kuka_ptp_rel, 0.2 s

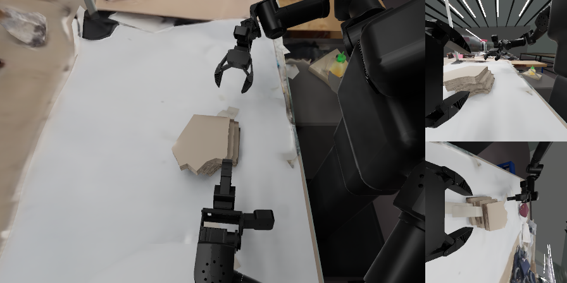R joints 32 -70 -20 -114 -45 6 57, 376 -266 124, 28 85 -45, 95 -31 0, 82. L joints -49 45 -49 -79 -36 -72 -13, 390 44 133, -9 -95 -31, 2 31 -95, 94. Camera 422 440 894, 1 -54 -84, -100 -1 -1

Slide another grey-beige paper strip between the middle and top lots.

R: PTP_REL {A1 1.04, A2 2.19, A3 -4.37, A4 -0.58, A5 0.59, A6 2.53, A7 3.21}
R: GRIP(94.4)
L: PTP_REL {A1 -0.98, A2 0.78, A3 -1.52, A4 -0.49, A5 -0.10, A6 0.85, A7 1.38}
